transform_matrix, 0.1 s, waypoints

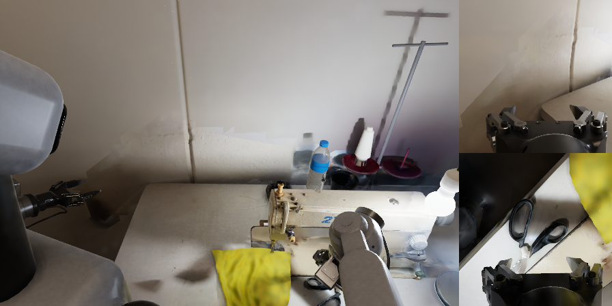R 412 -489 49, 33 -4 -94, 42 90 11, 88. L 417 316 133, 92 -28 -28, -28 -96 3, 88. Camera -107 -373 779, 77 28 -57, 34 -94 0
right matrix: -0.843 0.424 0.330 0.412 0.436 0.899 -0.041 -0.489 -0.314 0.110 -0.943 0.049; gripper: 0.088
left matrix: 0.276 -0.282 0.919 0.417 -0.054 -0.959 -0.278 0.316 0.960 0.027 -0.280 0.133; gripper: 0.088

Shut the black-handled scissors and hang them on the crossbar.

right matrix: -0.787 0.600 0.143 0.409 0.603 0.797 -0.027 -0.496 -0.130 0.065 -0.989 0.049
